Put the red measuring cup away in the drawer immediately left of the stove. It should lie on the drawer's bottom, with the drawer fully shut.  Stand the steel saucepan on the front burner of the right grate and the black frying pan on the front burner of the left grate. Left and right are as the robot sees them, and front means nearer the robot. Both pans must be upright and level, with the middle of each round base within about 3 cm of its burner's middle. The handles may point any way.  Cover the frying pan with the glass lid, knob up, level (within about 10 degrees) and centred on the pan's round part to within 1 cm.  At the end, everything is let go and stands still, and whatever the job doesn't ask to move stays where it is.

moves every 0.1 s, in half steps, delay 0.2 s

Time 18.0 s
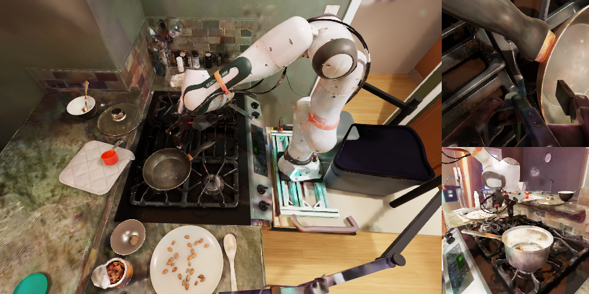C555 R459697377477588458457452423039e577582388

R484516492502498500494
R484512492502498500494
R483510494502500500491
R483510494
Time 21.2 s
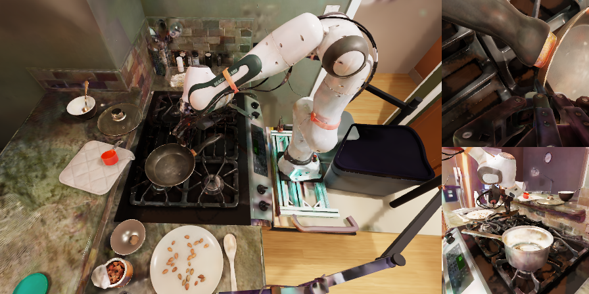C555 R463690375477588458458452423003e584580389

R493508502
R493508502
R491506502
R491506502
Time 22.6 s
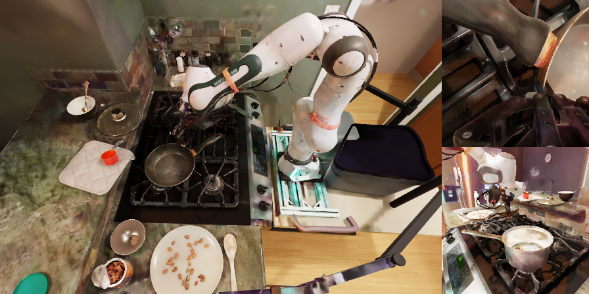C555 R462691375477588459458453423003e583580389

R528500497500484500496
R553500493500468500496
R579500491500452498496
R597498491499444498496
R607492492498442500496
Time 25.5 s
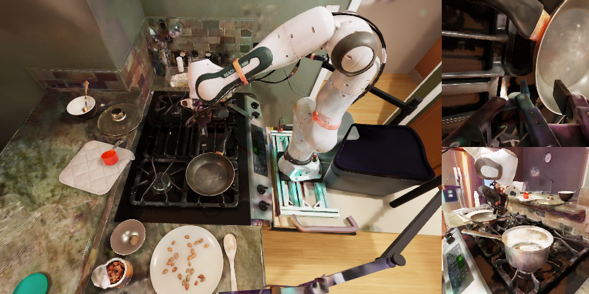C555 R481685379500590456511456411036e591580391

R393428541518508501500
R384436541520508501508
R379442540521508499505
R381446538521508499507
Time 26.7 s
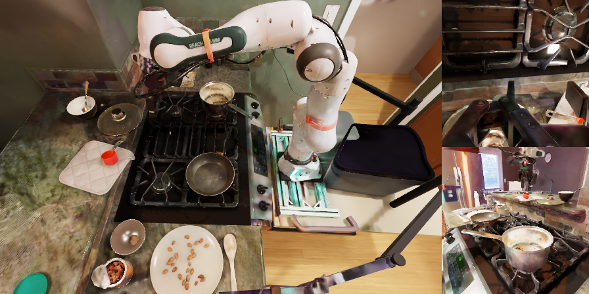C555 R434652394480596480501479402060e566585389

R406512538519508499500
R403518540519508499506
R403522540519508499500
R403524540519508499500
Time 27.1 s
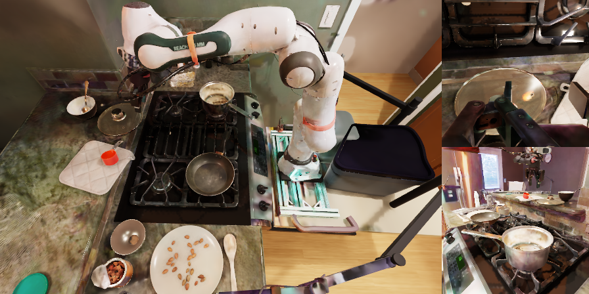C555 R420649399476596487496486401066e555590388

R431524530513504497500
R437524528513504497500
R444522525514504495500
R449518524514504495500
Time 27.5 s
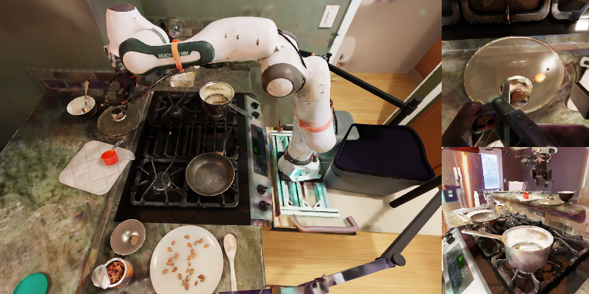C555 R408650402473596494493491401069e545597388

R451518521514504495500
R458520518511504497500
R465522516509502496500
R476522515510502494500
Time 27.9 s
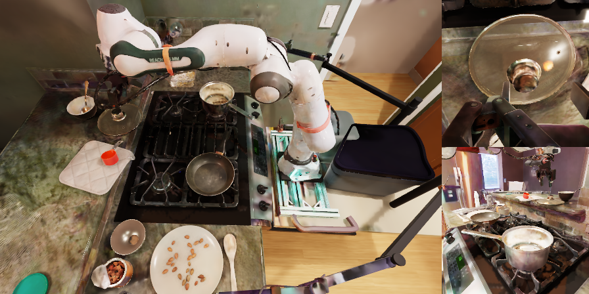C555 R401650405471596498491495401069e539602388

R481522512510500494505
R483520510510500494505
R483520510508500494500
R485522511508502494500
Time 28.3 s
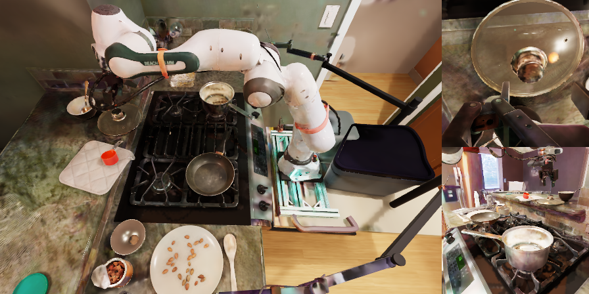C555 R397650406470595500490496401075e534606388

R487522509508502494500
R494524507508500494500
R499522504508500494500
R504522501506500491500
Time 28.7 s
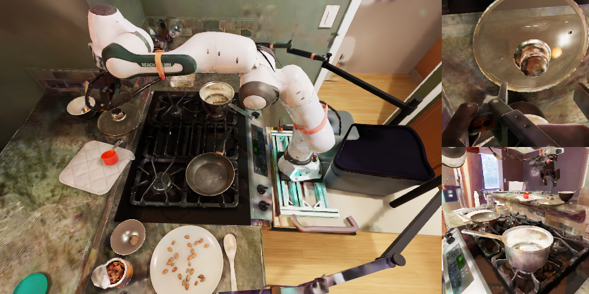C555 R394650408469595501489497401075e532609389

R506520501506500491500
R506522501506498493500
R502520500505498495500
R502514499
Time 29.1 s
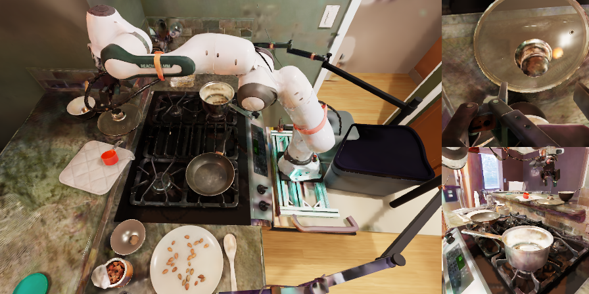C555 R394651408471596502488499401075e531610389

R503506497
hold
R502496499
hold
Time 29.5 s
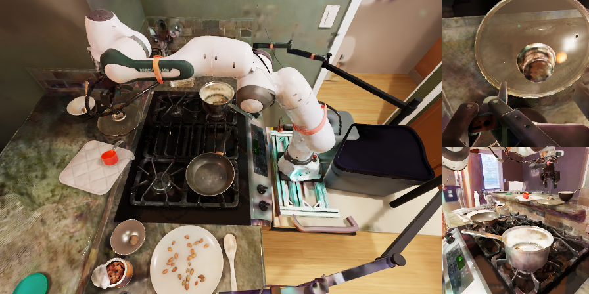C555 R394653408472596504489501401075e530611388

hold
hold
hold
hold
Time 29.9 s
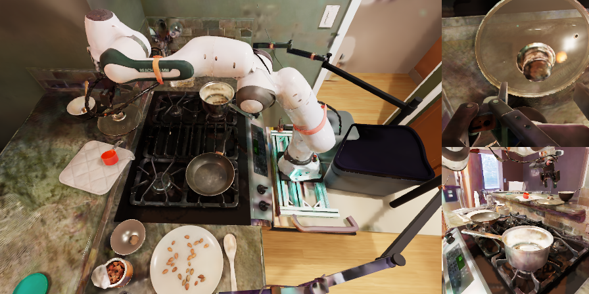C555 R394653408472596504489501401075e530612388

R494528499
R488554499
R482570499
R476574498
R476562496
R479548495
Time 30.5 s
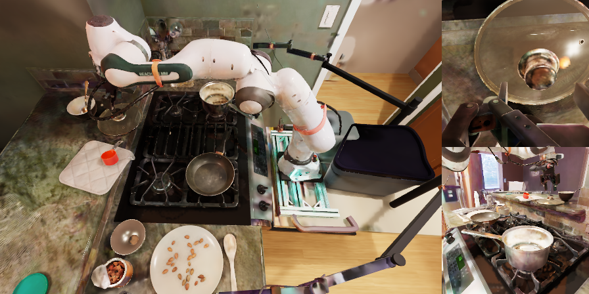C555 R394660408474596504489502401075e529613388

R483532494
R485522492
R488514491497500505493
R490510491497500505493
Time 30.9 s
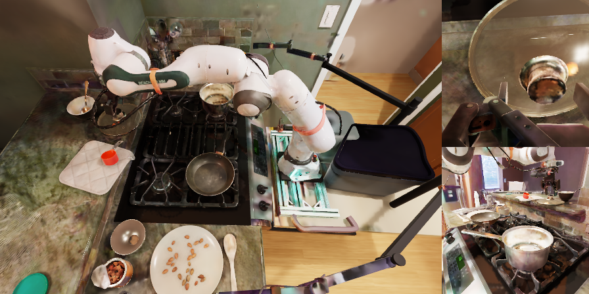C555 R392666409474597505489502401075e528615388

R490508491497500505490
R490506491
R490506491497500505460
R490506491497500505460
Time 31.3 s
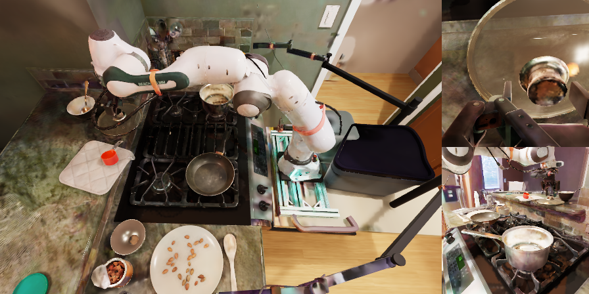C555 R392667409474597505489502401062e528615388

R494506492497500503460
R498504493496500501460
R501504496496500501460
R501504496496500501460
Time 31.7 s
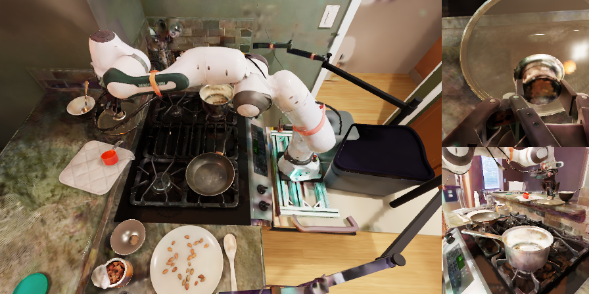C555 R390667408472596505489502401043e528615388

R501504496496500499460
R503504497
R505504497
R505504497
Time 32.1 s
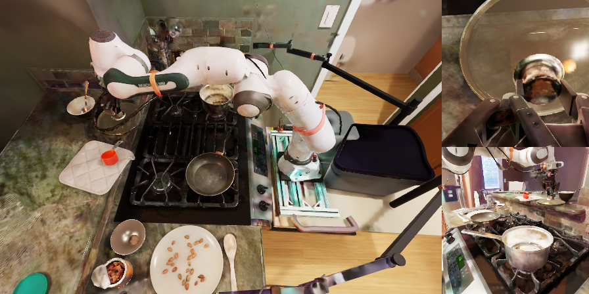C555 R390667408472596505489502401043e528615388

R505504497
R516472496
R524440494
R549410492
R569382495
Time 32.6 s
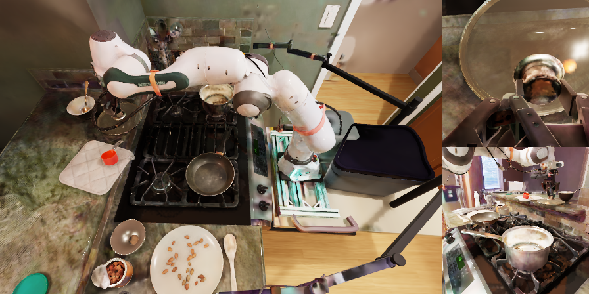C555 R391667407472596503489500401043e529613388

R560394499
R549420500
R534450504
R521472507508500500490
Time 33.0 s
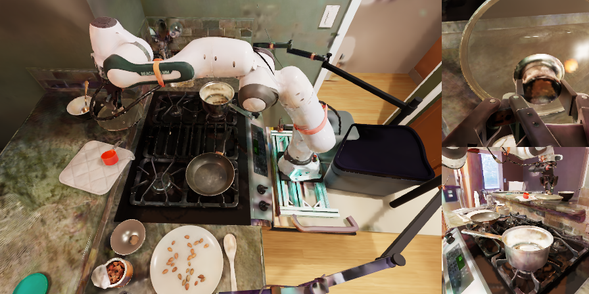C555 R397655406472596500489497401043e532609388

R514480512508500500490
R509478513508500500490
R503478511506500501490
R502482509
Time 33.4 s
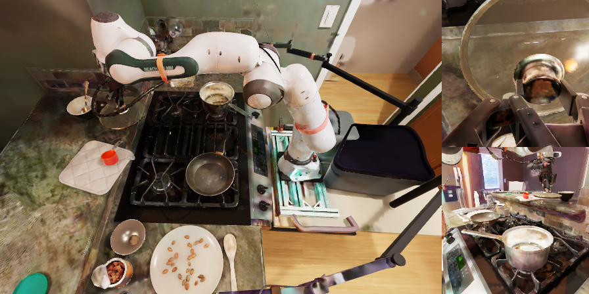C555 R399654406473596501490499401043e535606387

R500490506
hold
hold
hold
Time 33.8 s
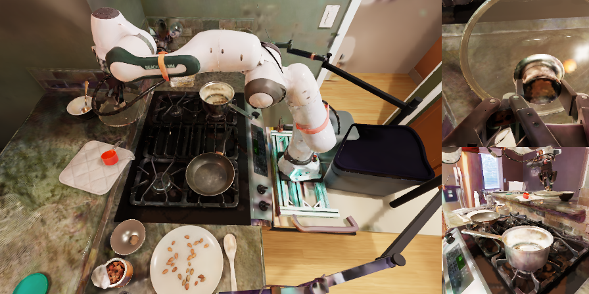C555 R399652407472596503490500401043e536605387

hold
hold
hold
hold
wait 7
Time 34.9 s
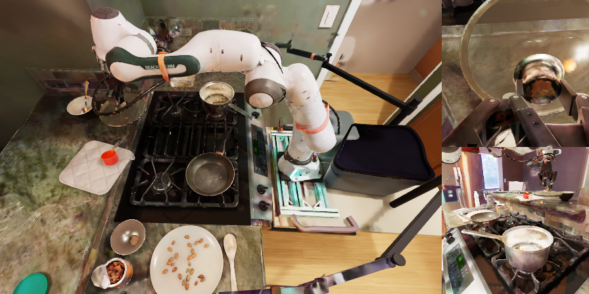C555 R400652407473596503490500401043e536605387

hold
R496498499
R496496499
R499496498e502498499
R506496491e511490497
R517494482498498501490e522478493
R531492467498496501490e539462491
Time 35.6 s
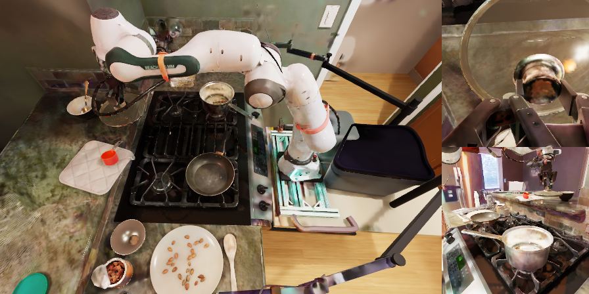C555 R399652407473596503490500401043e536605387

R550490451496492501490e558446490
R570488435494490500490e582428487
R592490420492486500490e604416489
R613492405492482500490e624408492
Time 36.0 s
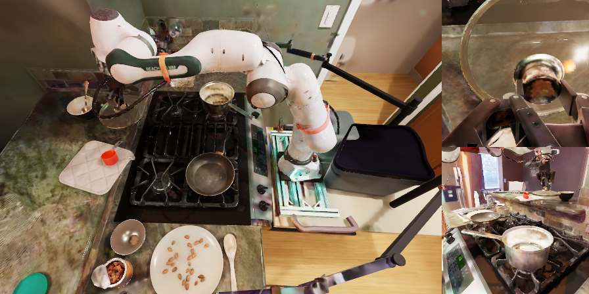C555 R401651402473596502492500400043e539602385

R632500393492478500490e643404497
R651508383492476500490e658406503
R669516377491472502490e671412508
R684526377493470502490e682420515
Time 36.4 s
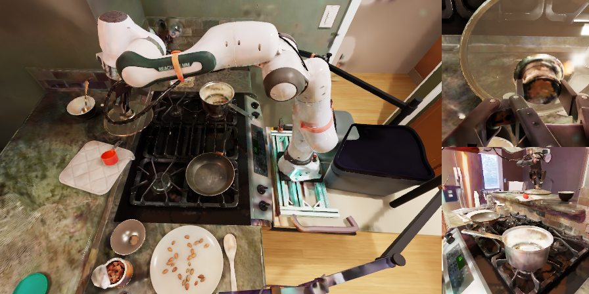C555 R413650389474597497501497400043e551593384

R697534380495468503490e691430521
R708544385497468503490e693444528
R712550395499468504490e693458534
R714556405502468507490e690472541
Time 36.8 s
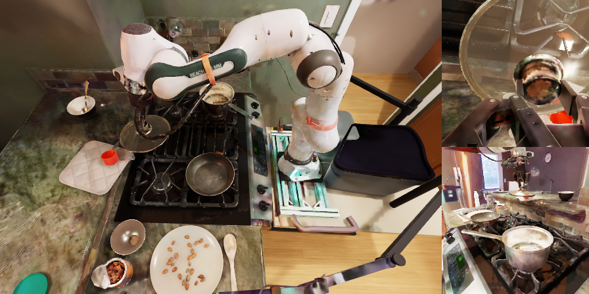C555 R435654371476597491515494401043e570584385

R708562418502468507490e684484546
R701564431504470509490e676496548
R687564444504472509490e663506549
R669562458503474511490e651514548
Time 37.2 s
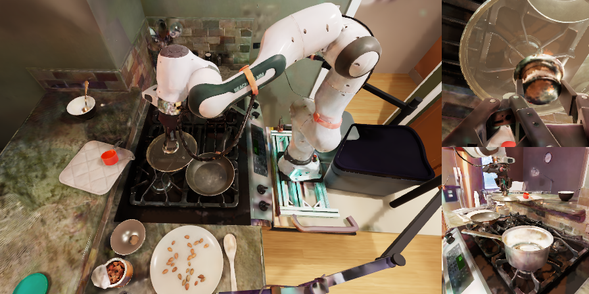C555 R461662357479597488531495405043e591580389

R650556470503476511490e633520546
R625548480503480511490e615522541
R600536486501484511490e596522535
R570522491501490511490e576518527
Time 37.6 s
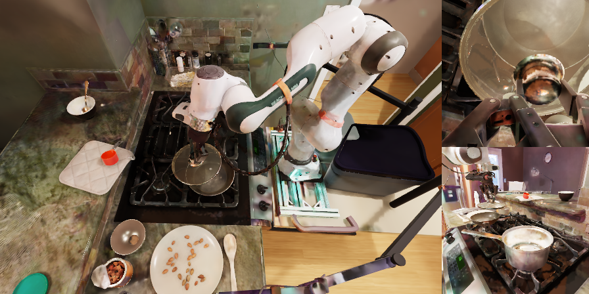C555 R482672351480597488542497409043e605581393

R544508497501494511490e557514519
R527500499500496510490
R517496498500498508490
R513496497500498508490
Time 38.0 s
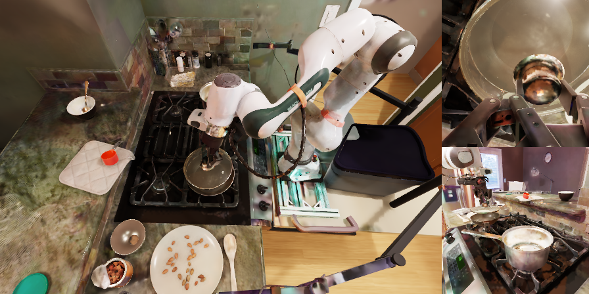C555 R489675350479597488545498411043e612582396

R513496499500498508490
R513498499500498508490
R513498499
R510498500
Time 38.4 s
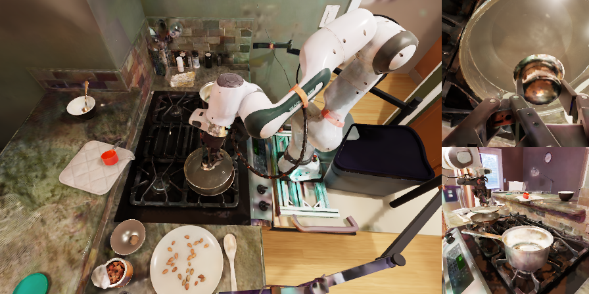C555 R489675350477597487546499411043e614583397

R506498501
hold
hold
R495500503
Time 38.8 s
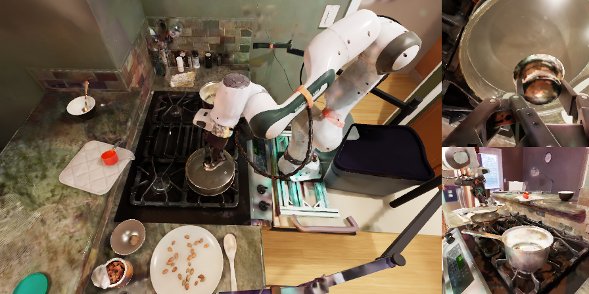C555 R491675349475596487547500412043e616583398

R496500501
R495502503
R495502503
R496502501
R496500501
R496502499
R496500499
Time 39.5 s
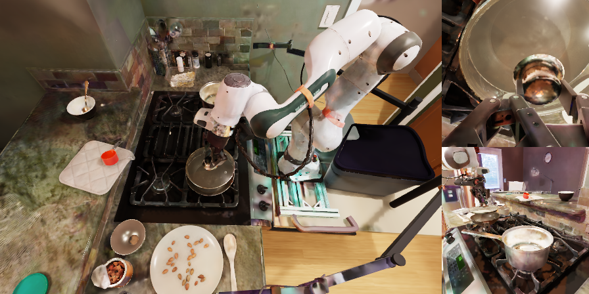C555 R491674350475596487546500411043e617583398

R497500497
R497500497
R497500497
R496498499
R496498499
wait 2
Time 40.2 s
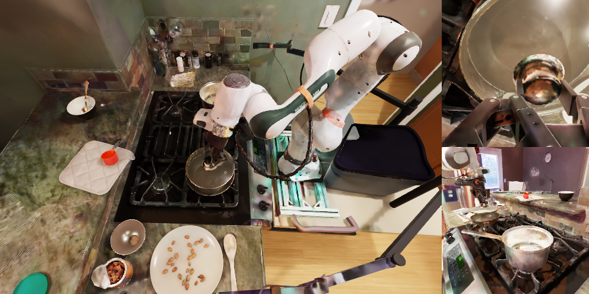C555 R491675350475596487546500411043e616583397

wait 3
R502526500
R502552500
R502566500
R504572501
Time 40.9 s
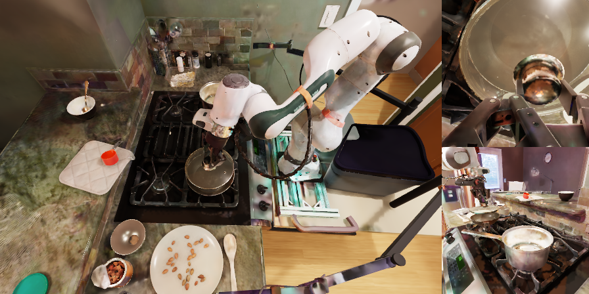C555 R490676349475596487546500411043e615583397

R504560501
R504546501
R503530503
R503520503
